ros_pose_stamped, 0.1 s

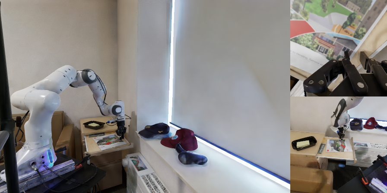R 653 -45 -24, -7 -13 -99, 100 -3 -7, 26. Camera -377 -814 531, 88 45 -13, 46 -89 1
pose: {position: {x: 0.6526, y: -0.0454, z: -0.0236}, orientation: {x: 0.715, y: 0.695, z: -0.073, w: 0.023}}
gripper: {position: 0.0263}

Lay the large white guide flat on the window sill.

pose: {position: {x: 0.6513, y: -0.0458, z: -0.0315}, orientation: {x: 0.716, y: 0.693, z: -0.074, w: 0.023}}
gripper: {position: 0.0265}
